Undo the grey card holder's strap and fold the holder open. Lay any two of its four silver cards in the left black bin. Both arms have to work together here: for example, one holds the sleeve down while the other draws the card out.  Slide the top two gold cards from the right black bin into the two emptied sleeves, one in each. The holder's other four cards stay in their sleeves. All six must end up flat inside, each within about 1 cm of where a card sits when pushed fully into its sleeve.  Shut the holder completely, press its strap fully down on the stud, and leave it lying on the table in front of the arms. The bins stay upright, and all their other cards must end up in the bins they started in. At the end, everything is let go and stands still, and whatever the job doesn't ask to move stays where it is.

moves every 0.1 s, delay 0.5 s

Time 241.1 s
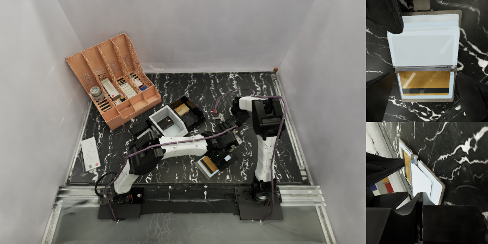C559 R543735352429553453540585536000 L538732337532591525557502418092

R502501500
R502501500
R502501500
R502501500
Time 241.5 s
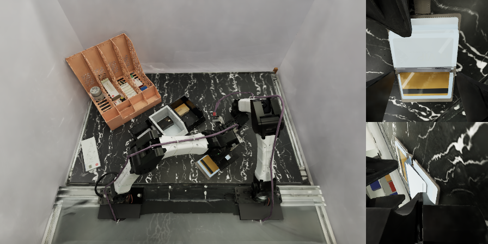C559 R543736351429552452540585533000 L538731337532592524558501418092

hold
R502501500
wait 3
L499501501
L497502501
L497504500500499500500
L496506500
L496508500
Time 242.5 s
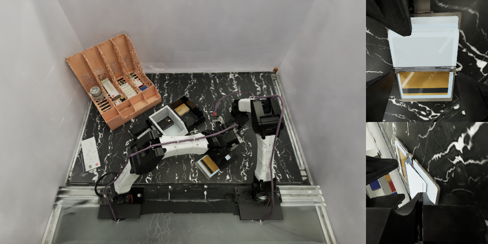C559 R543736351429552452539586533000 L538731337532592524558501419092

L496509500
L496511500
L496511500
L496512500
L495513500
L495513499
L495511499
L495510499
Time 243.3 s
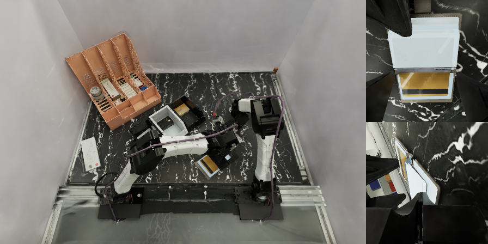C559 R543736351429552452539586533000 L538732337533591524558501419092

L495509499
L495509499
L496507499
L499503500
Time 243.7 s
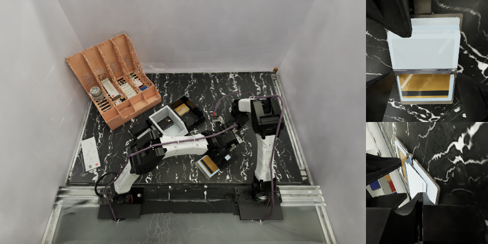C559 R543736351429552452539586533000 L538733337533591524558501419092

hold
hold
hold
hold
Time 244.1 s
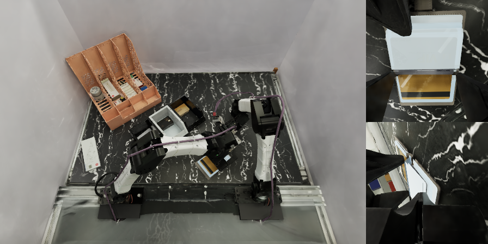C559 R543736351429552452540586533000 L537735337531592524558501419092

L499501501500499500500
hold
L499501501500498500500
L500501502
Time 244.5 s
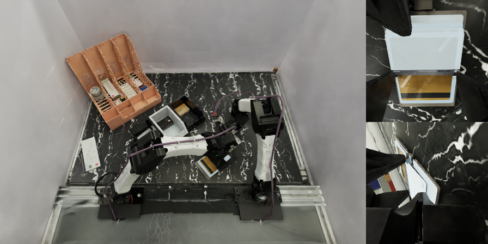C559 R543736351429552452540586534000 L537735337532592524559500419092

hold
hold
hold
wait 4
L500499501501499500495
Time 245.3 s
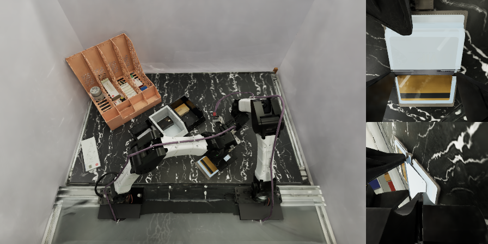C559 R543736351430552452540585534000 L537735337532592524560500420092

L500500501501499500495
L500499501501499500492
L500499501501499500492
L500499501501500500493
L500500501501500500495
hold
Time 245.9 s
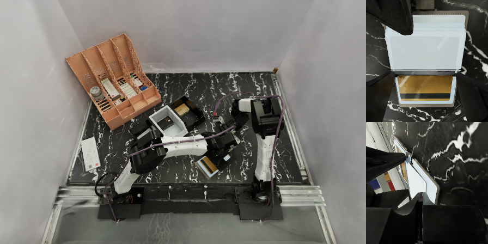C559 R543736351430552452540585534000 L537735337532592524560500420088

hold
L500499501501500500506
hold
hold
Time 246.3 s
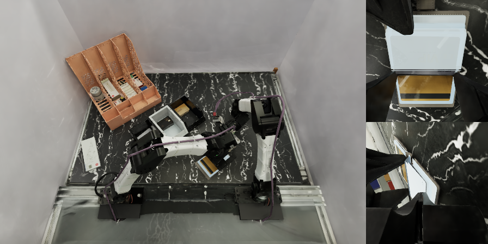C559 R543736351430552452540585534000 L537735337532592524561500420084

hold
L500498500
L500497500
L498497499
L497496498
L494496496
L492496495
L489496494
L489495494
L489494494
L489494494498500502500
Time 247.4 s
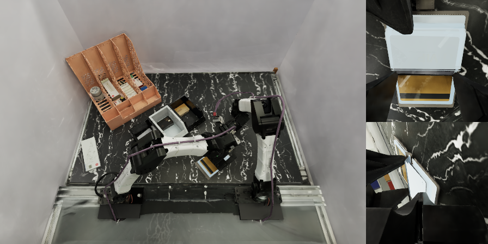C559 R543736351430552452540585534000 L537735337532591525560501420081

L489494494498500502500
L489494494498500503500
L489494494498500503500
L490494495498501503500
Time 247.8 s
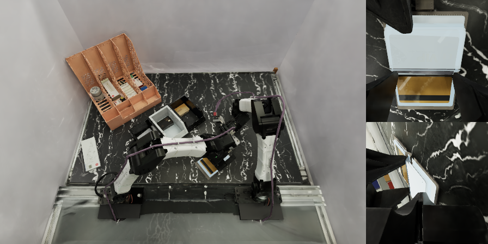C559 R544736351429552452540585534000 L537736337534590526561501420081

L491494495
L494495497
L498496499
L501498500
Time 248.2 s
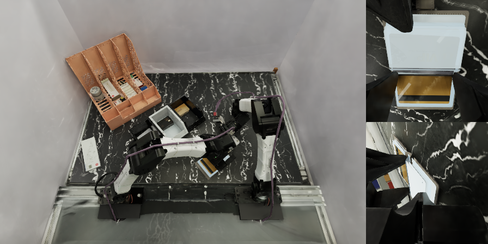C559 R544736351429552452540585534000 L537736336533591526561500421080

L502498500
L503498501
L505497501500500497514
L507497501500501497500
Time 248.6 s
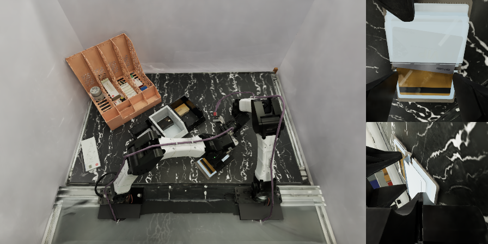C559 R544736351429552452540585534000 L534735335531592525561501421080

L507497500500501497496
L507498500500501497492
L507498500500501497492
L507498500500501497500
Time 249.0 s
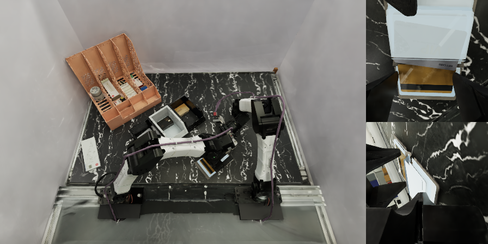C559 R544736351429552452540585534000 L533735335529593524561502421083

L505498500
L504499500
L502499500
hold
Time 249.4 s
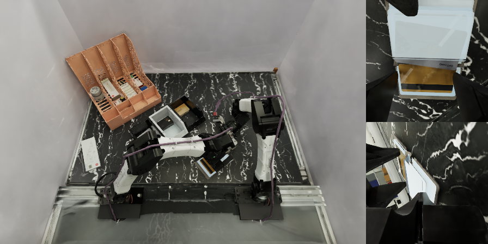C559 R544736351429552452540585534000 L533735335529592525561502421082

hold
hold
hold
L500500500500500500511
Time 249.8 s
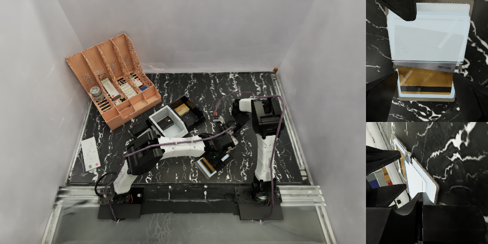C559 R544736351429552452540585534000 L534735336531592525561501421081

L499500500500500500511
L499501500500500500509
hold
hold
L499502499
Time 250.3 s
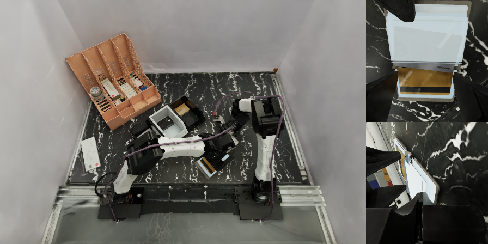C559 R544736351429552452540585534000 L535734336532592525561501420083

L500503501
L501503502500501501500
L502504503500502501500
L504504504500503501500
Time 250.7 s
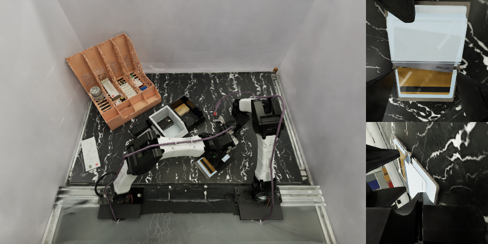C559 R544736351429552452540585534000 L535734336532591525561500420091

L505504504
L507504504
L508504504
L509505504
L506507503
L504510502
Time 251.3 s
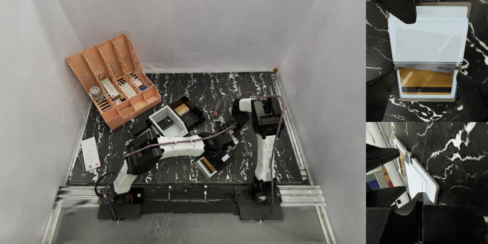C559 R544736351429552452540585534000 L534734336532591524559501419091

L502511501499500503500
L503512501499500503500
L503512501499500503500
L501511500499500503500
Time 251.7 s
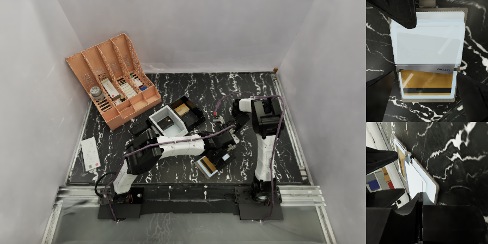C559 R544736351429552452540585534000 L536732337534591525558500419091

L498508499
L498503499
hold
hold
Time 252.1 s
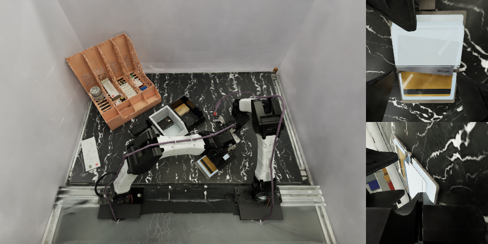C559 R544736351429552452540585534000 L537733338534591525558500419091

hold
hold
hold
hold
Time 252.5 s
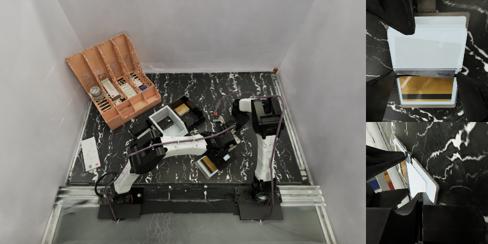C559 R544736351429552452540585534000 L537735338533591524558501419091

hold
hold
hold
L501501500499500499500
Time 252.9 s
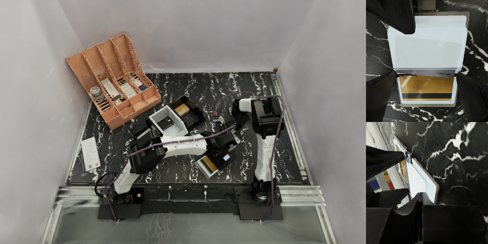C559 R544736351429552452540585534000 L537735338532592524558501419091

hold
L501501501
L501501501
L501501501
L501501501
L501501501
L501501501
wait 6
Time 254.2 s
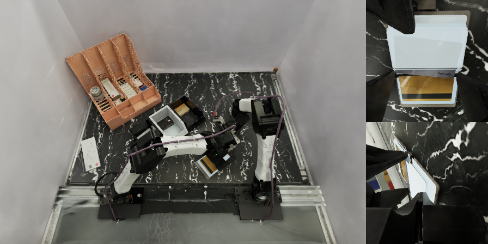C559 R544736351429552452540585534000 L537735338532592523558500419091

hold
hold
hold
L499501500500500500495
L499501500500500500495
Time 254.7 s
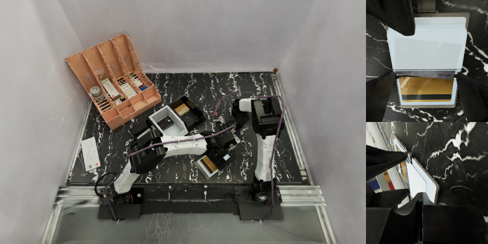C559 R544736351429552452540585534000 L537735338533591523558500419091

L499501500500500500492
L498501500499500501492
L498501499499500501493
L498501499499500501495
L498501499
L498501500
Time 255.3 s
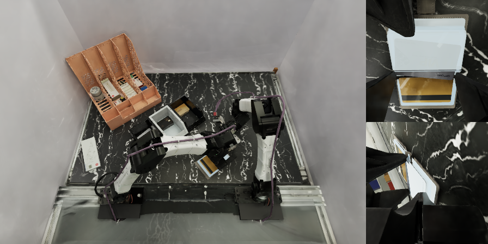C559 R544736351429552452540585534000 L538735338533591524558500419086

L498501501
L498501501
L498501501
L498501501
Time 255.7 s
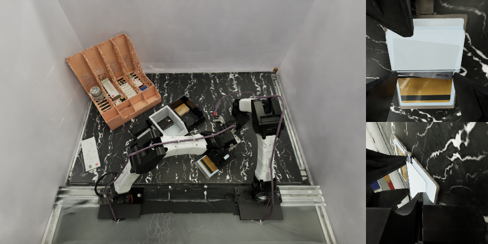C559 R544736351429552452540585534000 L538735338534591523558499419081

L498501500
L498501500
L498501500
L498501500
L498501500
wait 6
L499501500500500500509
L499501500500500500509
L499501500500500500507
L503498500
L504496500
L504496500
L501496498
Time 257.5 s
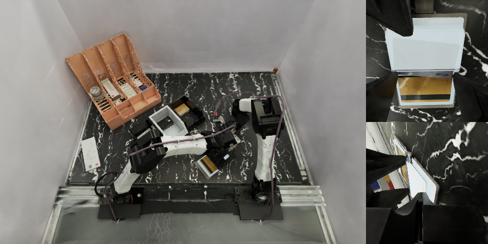C559 R544736351429552452540585534000 L536736338532592522559499419088

L499496496500502497500
L498496496500502497500
L499495496500502497500
L499494497
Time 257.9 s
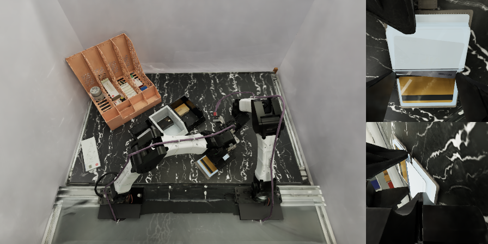C559 R544736351429552452540585534000 L536736338532592521559499419089

L499494497
L499494497
L500494497
L500494498
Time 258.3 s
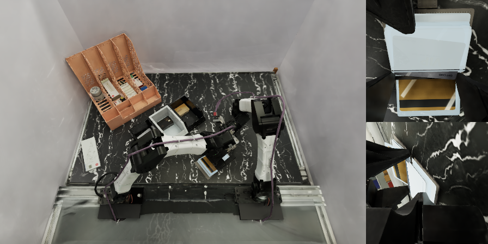C559 R544736351429552452540585534000 L536737337533592521558498419089

L501494498
L501494499
L502495499
L502495500
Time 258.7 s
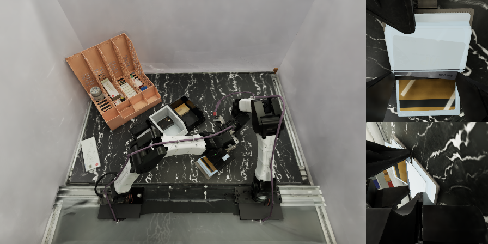C559 R544736351429552452540585534000 L536737337533592522558498419089

L502495500
L503495500
L503495500
L503495500
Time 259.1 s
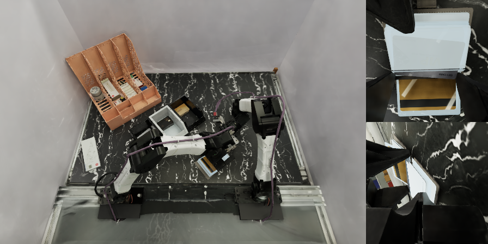C559 R544736351429552452540585534000 L536737337533592522557498418089

L503495500
L503495500
L502495500
L503495500
L503496501
L503496501
L504496502
L504497502
L504497502
L503498501
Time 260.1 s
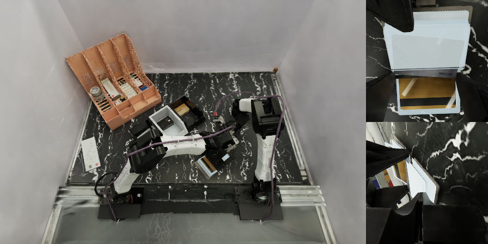C559 R544736351429552452540585534000 L536737337533592520557498418089

L503498501
L502498501
L502498501
L502498501
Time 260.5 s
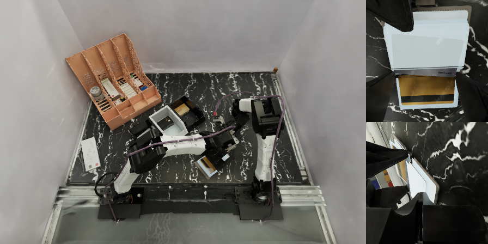C559 R544736351429552452540585534000 L536736337533592520557498418089

L502498501
L502498501
L502499501
hold
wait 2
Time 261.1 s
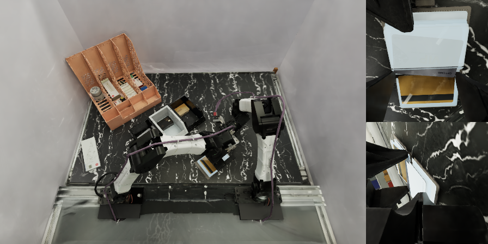C559 R544736351429552452540585534000 L536736337533592520557498418089

hold
hold
L499501500500500500495
L499501500500500501495
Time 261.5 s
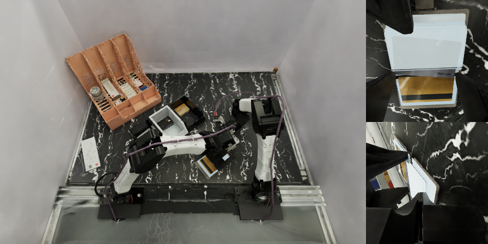C559 R544736351429552452540585534000 L537736337534592521557497418089

L499501500500500501493
L499501499500500500494
L499501499500500500495
L499501499500500500495
L499501499500500500506
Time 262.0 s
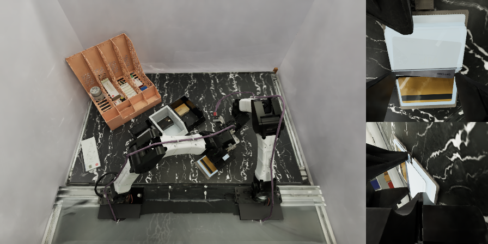C559 R544736351429552452540585534000 L537736337534592521557498418085

L499501499
L499501500
L499501499
L499500498500498500500
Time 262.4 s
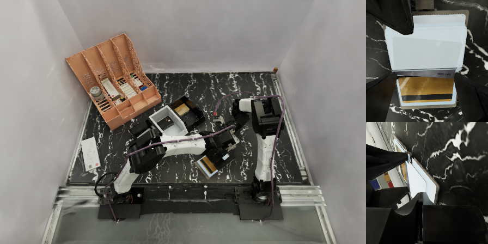C559 R544736351429552452540585534000 L537736337534591521557497418085

L498498498500495500500
L497498496500493501500
L495498495499491501500
L493499495500490501500
L490499494500490501500
L491500495500492502500
L490501495500494502500
L488501494500495503500
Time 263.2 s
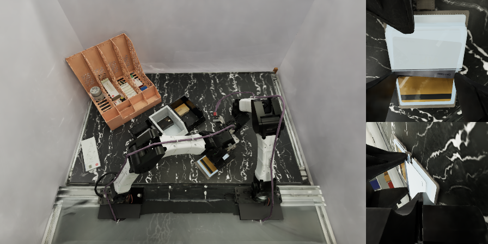C559 R544736351429552452540585534000 L537735337535591522560497420085

L486501493500496503500
L489501494501497503500
L492501496501498503500
L494501497501498503500
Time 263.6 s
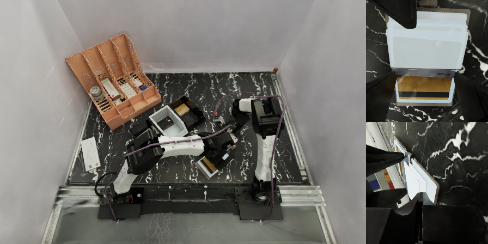C559 R544736351429552452540585534000 L536735336535591524564495424085

L494501498501499503500
L494501498501499503500
L494501498501499503500
L494501498500499503500
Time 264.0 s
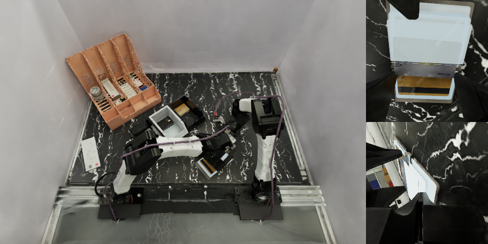C559 R544736351429552452540585534000 L534735335534591524566495425085

L495501498
L495501499
L495501499
L497501500
L497501500
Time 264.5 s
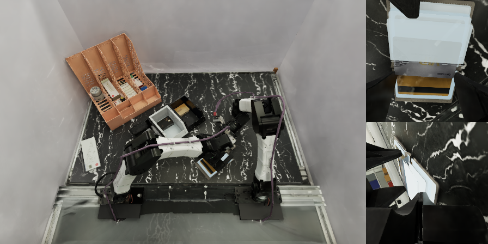C559 R544736351429552452540585534000 L534735335533591525567496426085

L498501500
hold
hold
hold
